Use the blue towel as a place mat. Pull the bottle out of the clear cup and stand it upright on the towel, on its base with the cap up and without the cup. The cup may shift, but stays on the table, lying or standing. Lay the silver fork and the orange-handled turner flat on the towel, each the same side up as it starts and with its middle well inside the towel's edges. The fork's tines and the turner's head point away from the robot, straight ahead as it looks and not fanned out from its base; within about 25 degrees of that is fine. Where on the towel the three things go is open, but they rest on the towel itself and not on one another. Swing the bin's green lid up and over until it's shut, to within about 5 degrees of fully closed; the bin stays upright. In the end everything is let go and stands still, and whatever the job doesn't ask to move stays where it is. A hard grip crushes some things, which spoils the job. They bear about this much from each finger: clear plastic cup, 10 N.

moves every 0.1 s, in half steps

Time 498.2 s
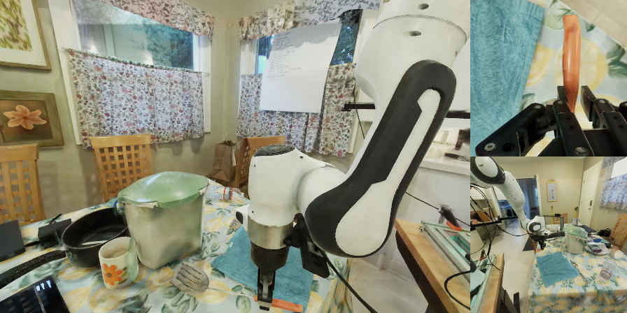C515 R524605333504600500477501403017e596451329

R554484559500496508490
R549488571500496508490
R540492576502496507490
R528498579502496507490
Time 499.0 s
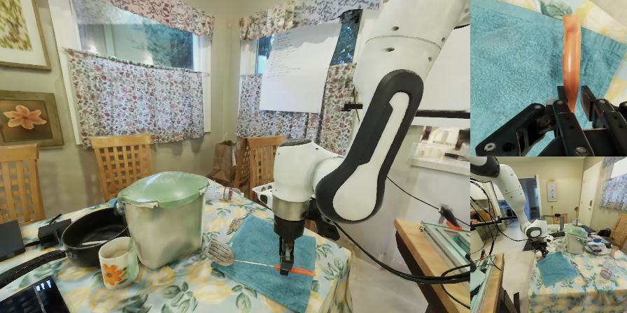C515 R540605356504600499478500402017e600447340

R488518540502496507490
R486524536502496507490
R483526531503496508490
R479530524503496508490
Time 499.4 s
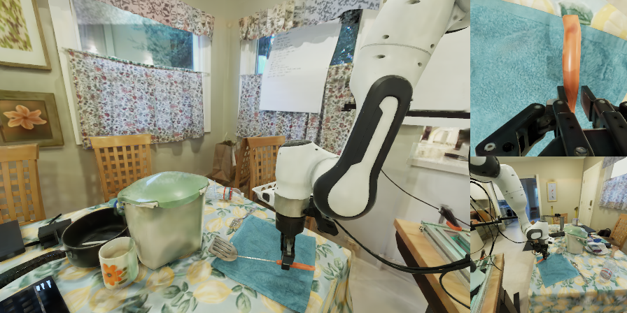C515 R542607361504600499478500402017e600447343

R477532517502496507490
R474532511502496507490
R469530510502496507490
R467530510503496508490
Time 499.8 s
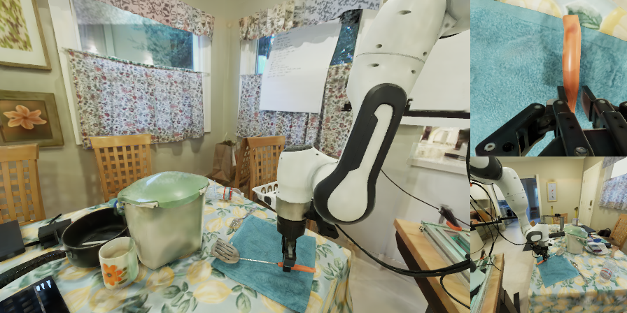C515 R543610362504600499479500402017e599449344

R464530510503496508490
R464530510502496507490
R462526509502496507490
R462520509502498507490
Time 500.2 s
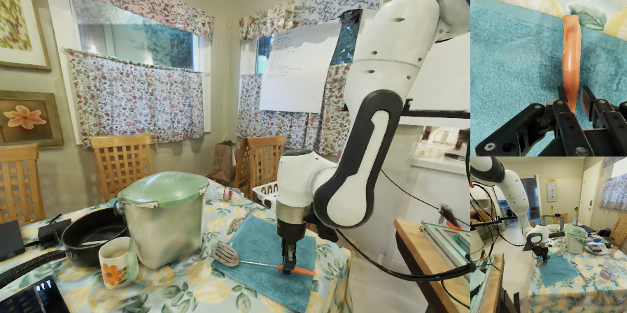C515 R544613362504600499479500402017e598451345

R462516509502498507490
R464512508503498508490
R464510508503498508490
R464510508502496507490
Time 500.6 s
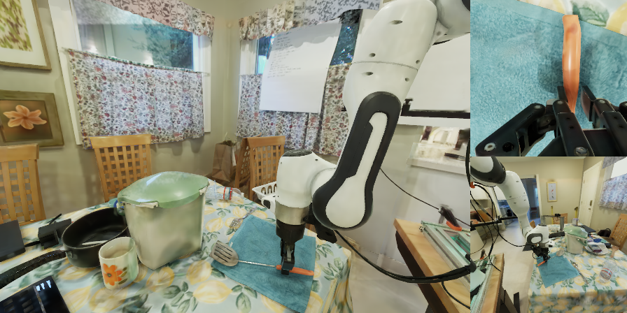C515 R542613363502600500479500402017e597452345

R469510505502498504490
R479510505
R489506503
R497504500
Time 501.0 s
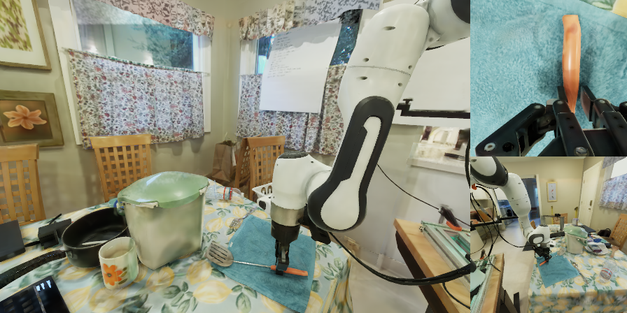C515 R539615363501600500481500402017e596454346

hold
R503496497
R503496497
R501496499
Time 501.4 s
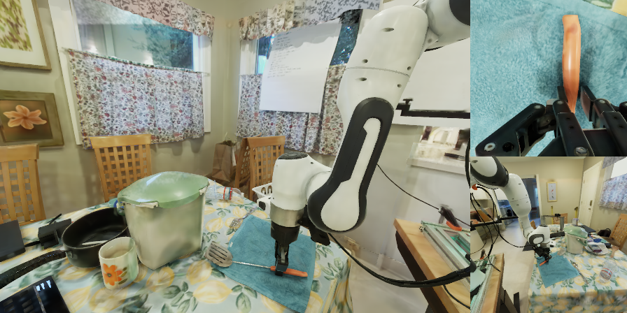C515 R539615363501600500480500402017e595454346

R503496500
R503496500
R503496500
R503496500
R503496500
R503496500500500500514
R503494500500500500511
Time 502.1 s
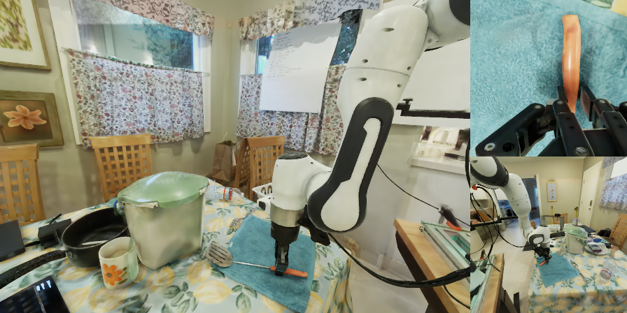C515 R539615363501600500480500402017e595454346

R503494500500500500511
R504494498
R504488498
R507480498
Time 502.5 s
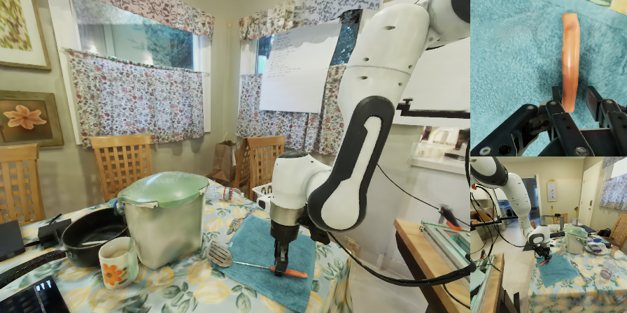C515 R538614363500600500480500402029e596453346

R504460504500496500500
R503442508
R497434527500484497500
R492430544500476497500
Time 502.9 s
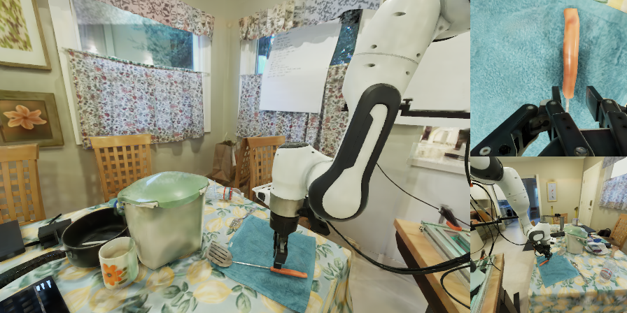C515 R537607365499600501483501402029e600449346

R487444566498464496500
R479460580498456496500
R480480568497462497500
R473490569497460497500
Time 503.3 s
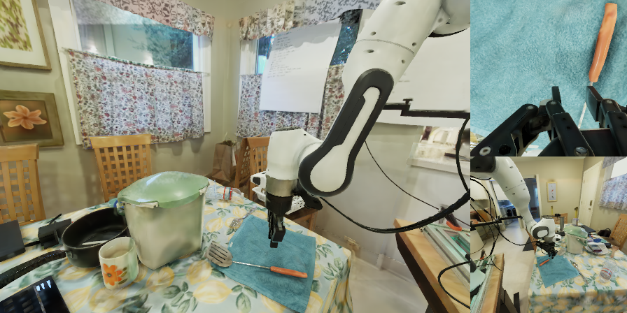C515 R535600376499600502499502400029e604446350

R467494570497458497500
R468500557497464497500
R462504566497460497500
R460506572497456497500
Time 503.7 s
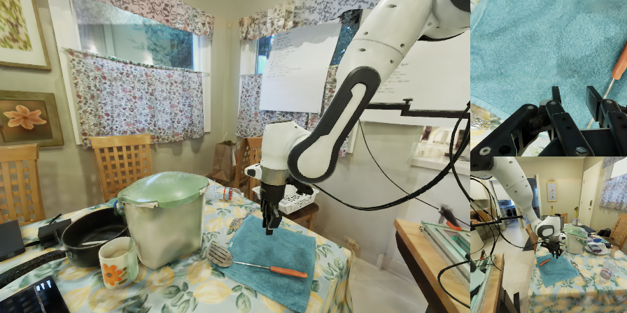C515 R532597386499600502517502401029e606447355

R465512560497462497500
R460514569497460497500
R457516575496456496500
R461518562496462496500
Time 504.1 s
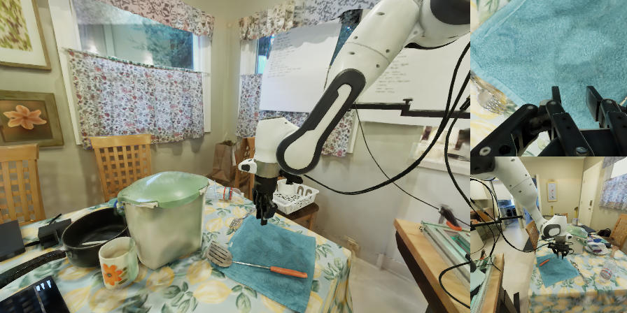C515 R528595396500600502534502406029e606450360

R457522569497460497500
R456526573496456499500
R461528559496462499500
R458530567496462499500
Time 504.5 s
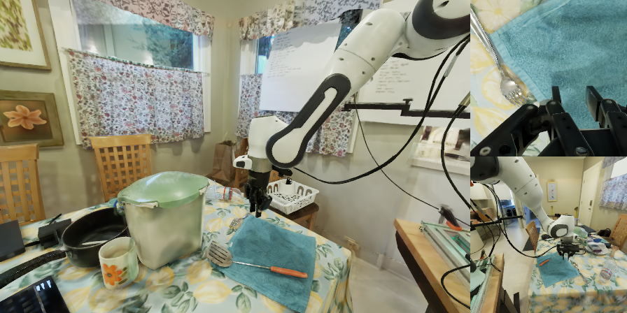C515 R525595406499600502550502414029e605454365

R456530573496458499500
R459530560494464497500
R458530562494464497500
R459532557496464499500
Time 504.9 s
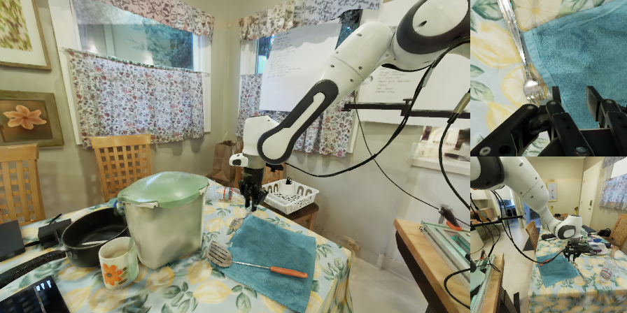C515 R521596416500600502564502423029e605460370

R459532555496464499500
R467532543496472499500
R471532536496476499500
R473534527496478499500
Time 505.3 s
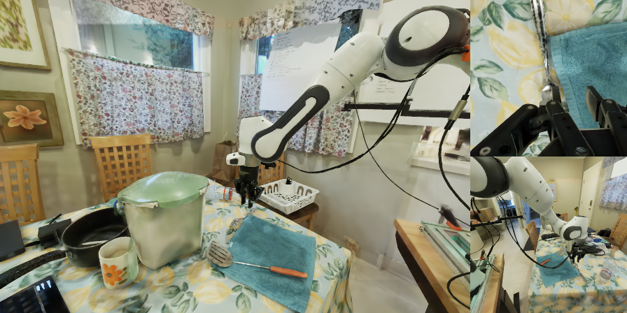C515 R518597423500600503573502431029e604465374

R474532523496480499500
R477532520496482499500
R480530517494484500500
R482530514494486500500
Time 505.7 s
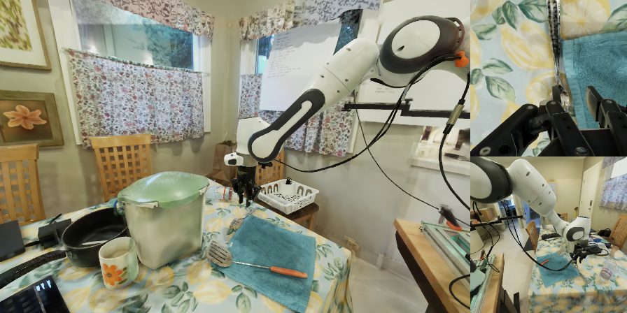C515 R516598427500600503577502436029e603468376

R484532512494488500500
R485534511496488499500
R485534505496490499500
R487530499496490499500
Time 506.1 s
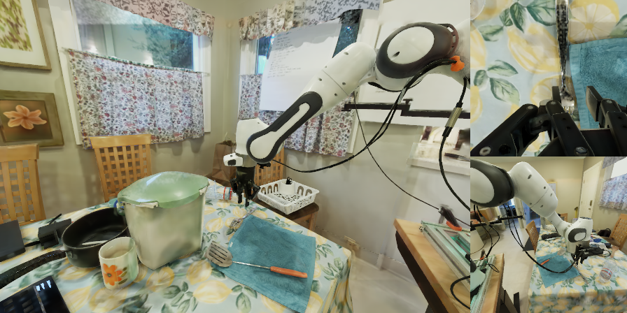C515 R516599429500600503579502438029e602470377

R489528498496492499500
R490524496496494499500
R491522495494494497500
R491522495494494497500
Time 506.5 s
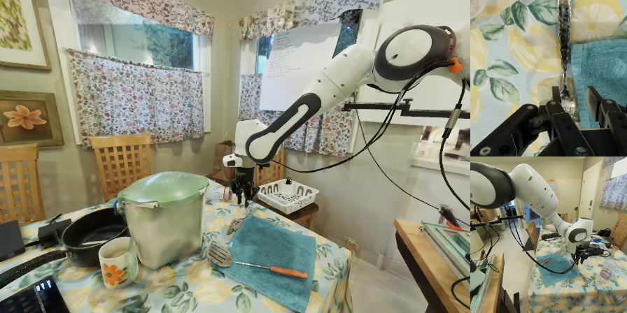C515 R515600429500600502580501440029e602472377

R491520495494496500500
R494516497
R496510499
hold
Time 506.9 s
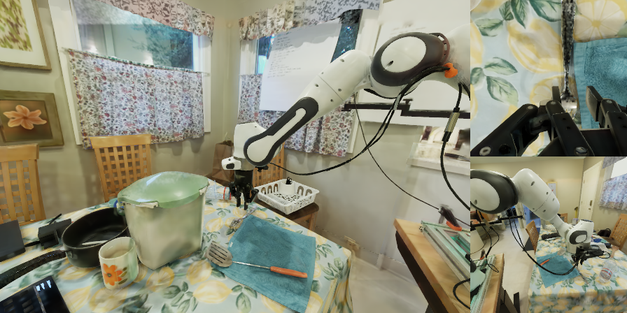C515 R515603429500600501581500441029e601475378

R499496499
R500494497
R501494496
R503496494
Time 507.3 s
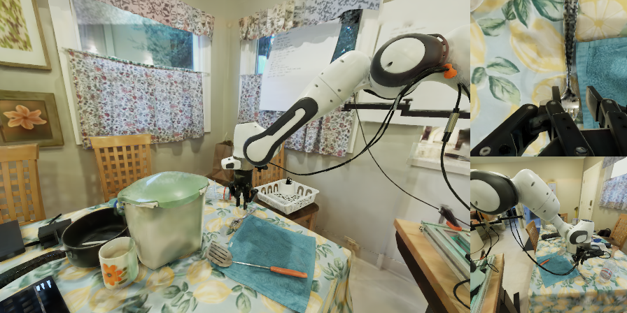C515 R514603429500600500581500441029e601475378

R504496496
R504496496
R505496497
R504496498
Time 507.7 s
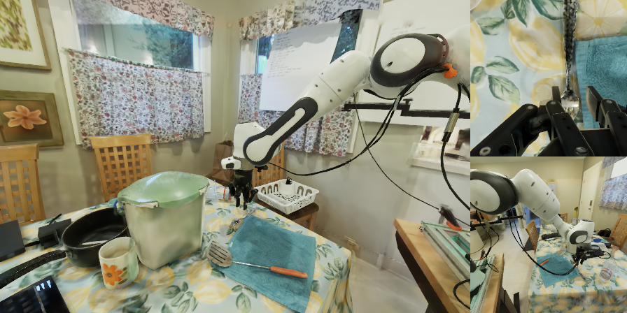C515 R514603428500600500580500441029e601475378

R504496498
R506506500
R506516500
R507532501
R509546502
R506554505503502500500
R502546507
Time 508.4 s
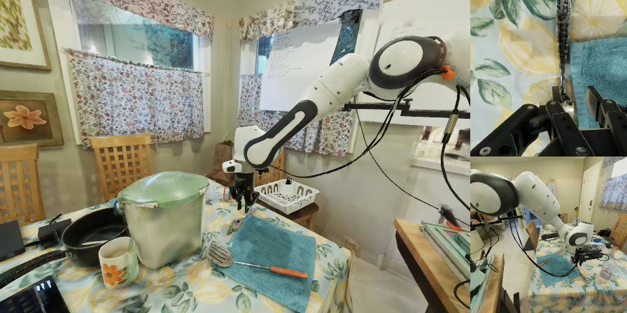C515 R516607427501600498580498440029e601476379

R495542512
R491538513506502503500
R488536516506502503500
R487536518506502503500
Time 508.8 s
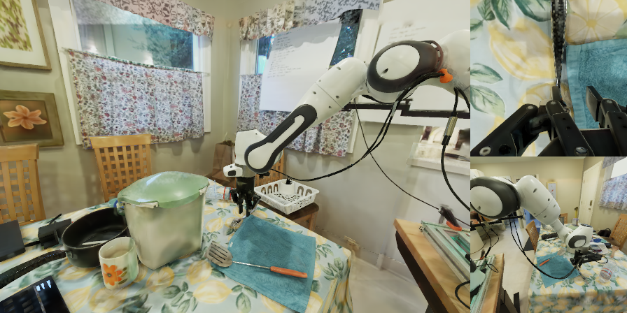C515 R517610427502600498580497440029e601478379

R485536519507502504500
R484532518507502504500
R484532518507502504500
R484530518507500504500
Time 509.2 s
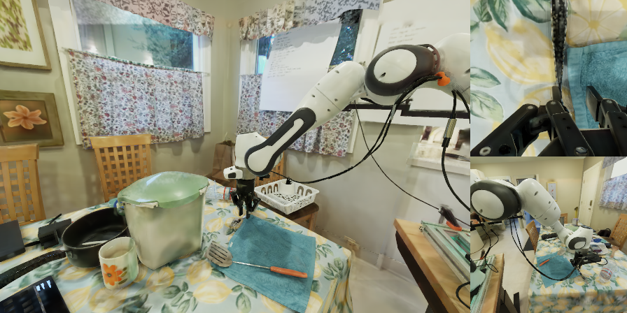C515 R517612427502600497580497440029e600480379

R482526517507500504500
R484524518507500504500
R485520516507500504500
R485518516507500504500
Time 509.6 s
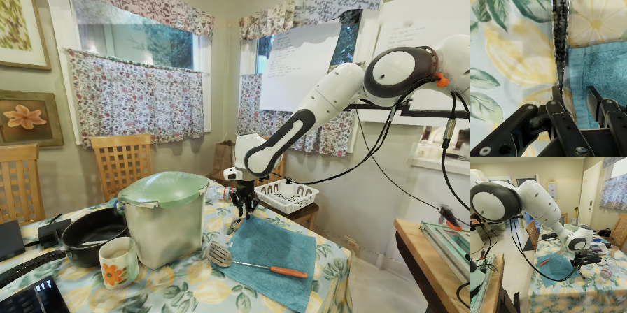C515 R517613427502600497580497440029e600481380

R485516516507500504500
R485516516507500504500
R488516513506500503500
R491514510
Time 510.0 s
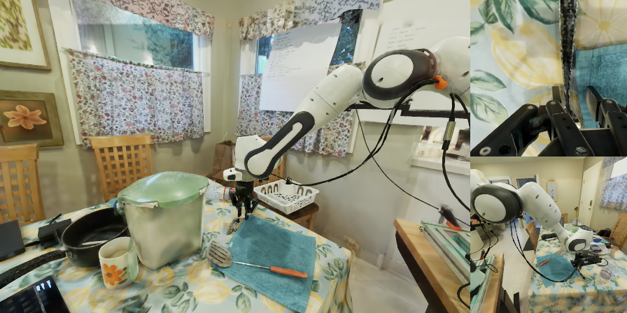C515 R516615428500600499580499440029e600482380

R495508506
R496502504
hold
R501496501
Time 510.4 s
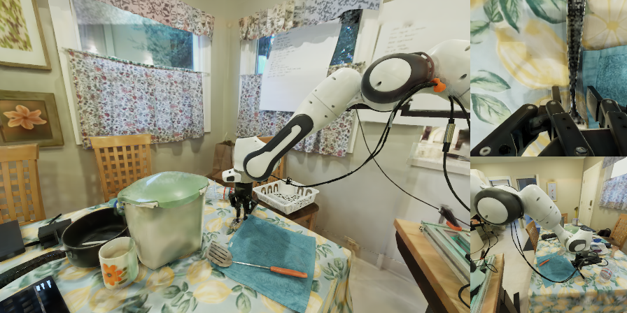C515 R515616429500600500580500440029e599484380

R503496500
R504498498
R505498497
R505498497
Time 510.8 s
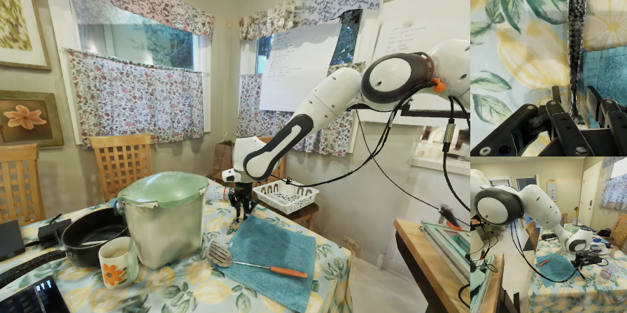C515 R515616429500600501580500440029e599484380

R505498497
R505498497
R505498497
R505498497499500499471
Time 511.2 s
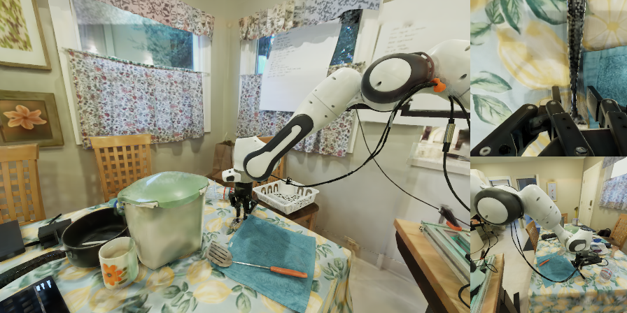C515 R515616429500600501580500440027e599484380

R505500497499500499471
R505500497499500499474
R505500497499500499484
R503488497500500500493
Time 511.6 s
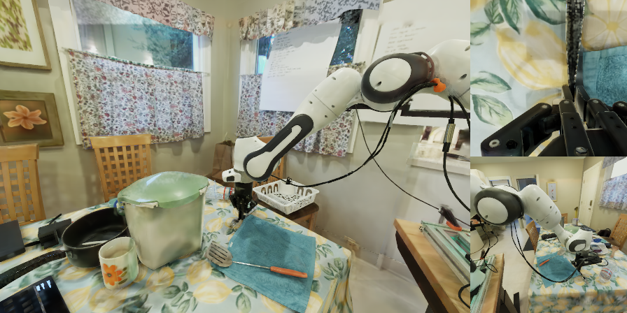C515 R515616429500600500580500440007e599484379

R503478497500500500493
R505462488500506500493
R509446481500512500493
R512442463499524499493
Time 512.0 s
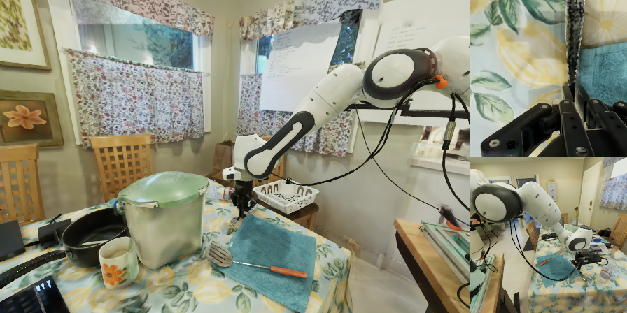C515 R515613429500600501577501437007e599481379

R517444445499532499493
R521458425499542499493
R524472414499548501493
R525480412500554503493
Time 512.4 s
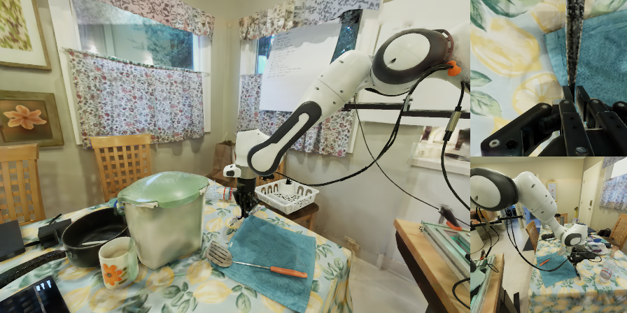C515 R518608420502600500563499423007e600473375

R526484414500556503493
R527484416502558504493
R525482418502558504493
R524480419502558504493
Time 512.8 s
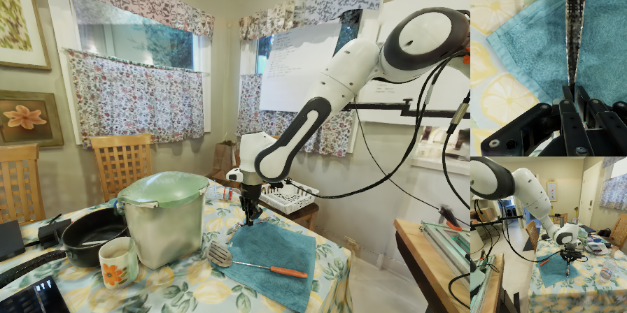C515 R521609407503600500540499408007e599466369

R524480419500558506493
R521480420500558506493
R523480421500556506493
R521480422502556504493
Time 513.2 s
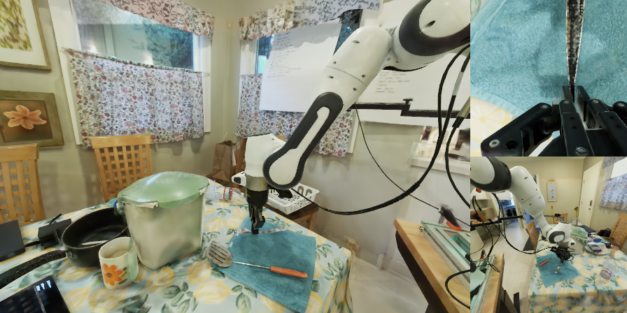C515 R525608395503600500512499401007e599460362

R519480425502554504493
R511480446502540504493
R508492456502534504493
R504502466502530507493
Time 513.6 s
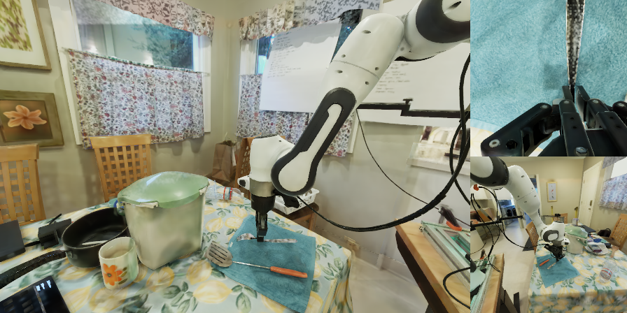C515 R528608386503600500492500400007e598457357

R501508474502526507493
R498512482500520506493
R492514488500514506493
R487514494500510506493
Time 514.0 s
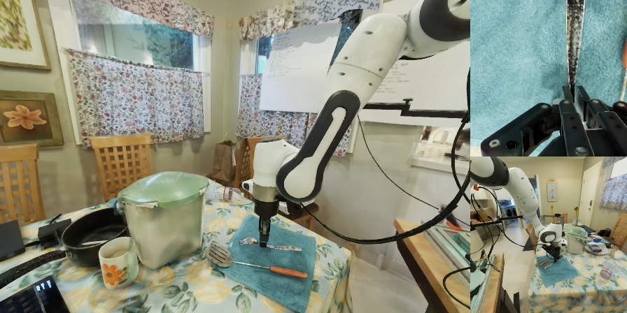C515 R530610383503600500483500401007e597456355

R484518497500506506493
R484520497502506504493
R483522498502504504493
R482524500502504504493
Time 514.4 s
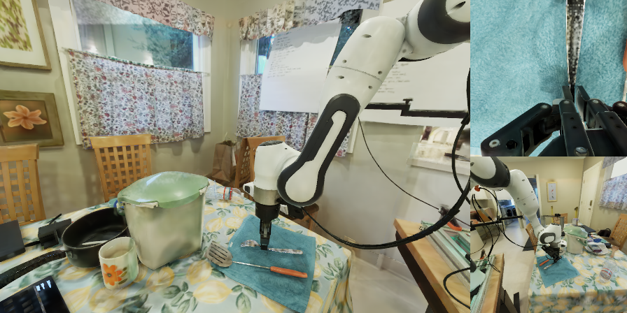C515 R531612382503600500481501402007e597457355

R479518503500502506493
R478512504500502506493
R476508506500502506493
R475504504500502506493
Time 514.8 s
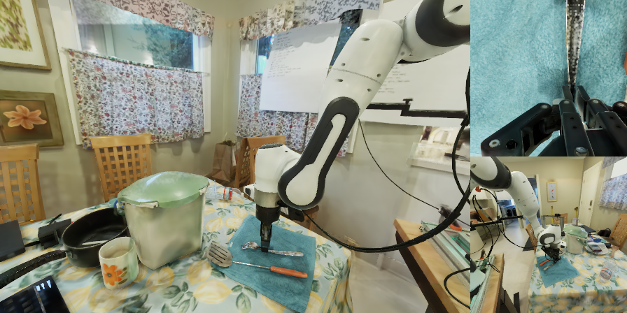C515 R531614382503600500481501402007e596458355

R475504504500502506493
R475504504500502506493
R478504504
R483506504
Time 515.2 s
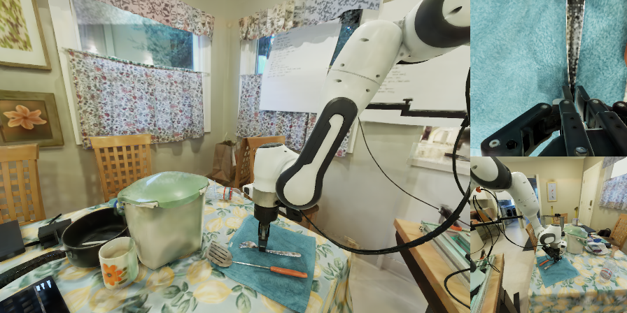C515 R529614382501600500479500402007e595459355

R490506502
R496504502
hold
hold
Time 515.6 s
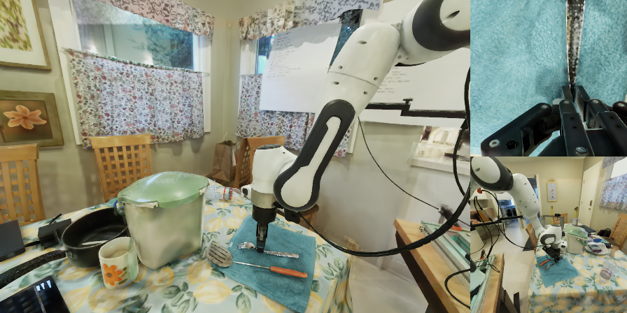C515 R528614383501600500480500402007e595460355

hold
hold
hold
hold
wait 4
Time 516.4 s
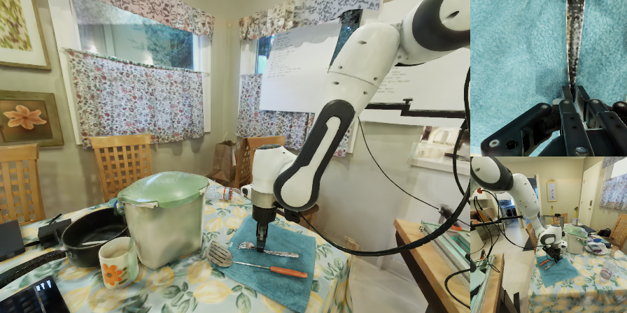C515 R528614383501600500480500402007e595460355

R503496500500500500540
R503496500500500500540
R503496500500500500540
R503496500500500500540
